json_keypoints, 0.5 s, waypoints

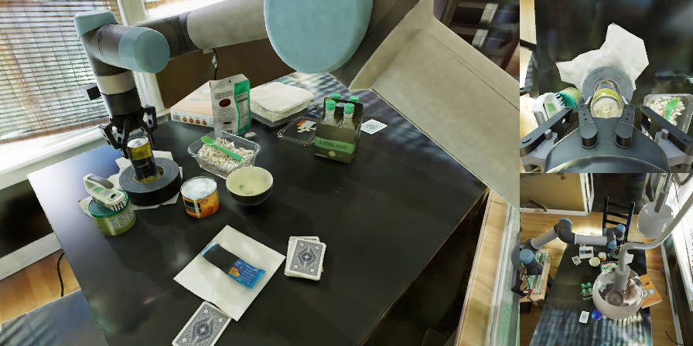R 840 173 129, -1 0 -100, -1 -100 0, 54. Camera 198 498 525, 50 -62 -60, -80 -60 -4
{"arm": {"points": [841.0, 173.0, 248.6, 840.5, 209.8, 128.5, 839.9, 135.6, 128.7]}}

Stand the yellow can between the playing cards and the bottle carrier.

{"arm": {"points": [819.9, 159.7, 355.2, 821.9, 176.8, 235.3, 816.9, 142.9, 235.2]}}
